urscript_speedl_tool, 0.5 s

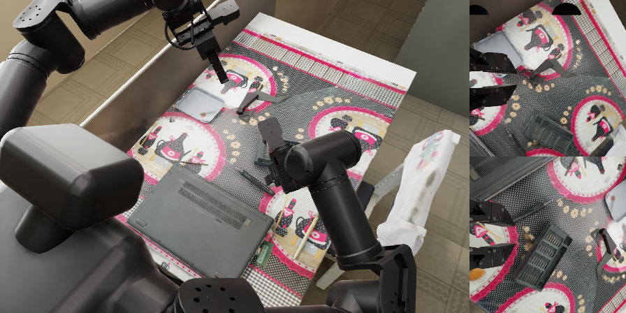R 127 836 453, 1 92 38, 93 -15 34, 33. L -37 723 730, 28 96 10, 35 0 -94, 21. Camera 933, 0 85 53, 100 0 0

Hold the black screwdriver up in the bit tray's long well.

speedl(in_tool([0.039, -0.055, 0.036, 0.27, -0.33, -0.51]), a=5) # right
rq_move(178) # right
speedl(in_tool([0.002, 0.002, 0.001, 0.00, 0.00, 0.00]), a=5) # left
rq_move(208) # left
